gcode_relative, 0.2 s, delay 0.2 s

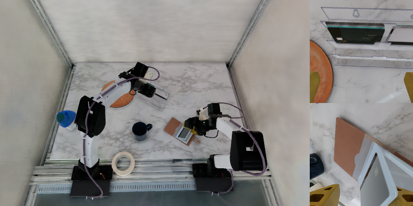R 224 -198 51, 18 64 -75, -20 -72 -66, 49. L 438 46 134, 42 -24 -87, -51 -86 -1, 93. Camera -160 16 970, 51 -3 -86, -2 -100 2

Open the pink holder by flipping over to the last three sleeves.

T1 G91 G1 X0.0 Y0.0 Z0.0 A0.0 B0.0 C0.0 S50.3
T2 G91 G1 X0.1 Y0.1 Z0.3 A-0.2 B-0.1 C0.0 S92.6
